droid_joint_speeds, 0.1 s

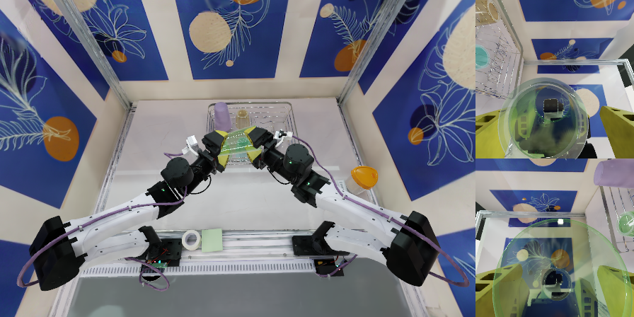R joints 42 62 36 24 -4 90, 283 -42 294, 70 71 -4, -2 -4 -100, 79. L joints -51 61 34 29 -10 -89, 262 28 305, 76 -65 2, -1 1 100, 93. Camera -118 -7 854, 51 0 -86, -2 -100 -1

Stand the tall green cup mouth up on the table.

[-0.04, -0.02, -0.02, -0.01, -0.04, -0.02, 0.60, 0.00, -0.05, -0.02, -0.03, -0.01, 0.00, 0.00]
